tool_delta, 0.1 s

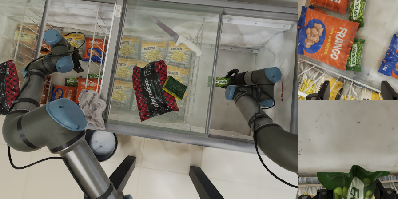R 404 1142 216, -43 90 4, -13 -3 -99, 56. L -487 1052 322, -2 99 -12, -22 12 97, 77. Camera 1343, -6 99 10, 100 6 0

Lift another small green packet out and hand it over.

R513494564502494498460 L500509554500500500499
